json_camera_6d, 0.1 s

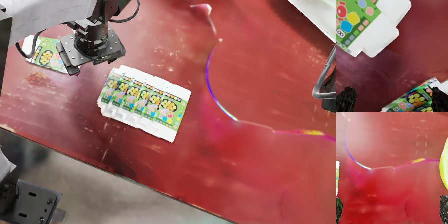R 270 -20 477, 0 -11 99, 95 31 3, 94. L -164 -102 719, -22 32 92, 86 -38 34, 74. Camera 705, 15 -34 -93
{"right": {"position": [0.270, -0.020, 0.477], "rotation": [0.312, -0.944, -0.104, 0.950, 0.311, 0.031], "gripper": 0.094}, "left": {"position": [-0.164, -0.102, 0.719], "rotation": [-0.463, -0.865, 0.194, 0.859, -0.384, 0.338], "gripper": 0.074}}

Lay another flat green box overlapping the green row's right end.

{"right": {"position": [0.270, -0.020, 0.477], "rotation": [0.313, -0.944, -0.104, 0.950, 0.311, 0.031], "gripper": 0.094}, "left": {"position": [-0.215, -0.123, 0.723], "rotation": [-0.819, -0.572, 0.056, 0.552, -0.756, 0.352], "gripper": 0.075}}
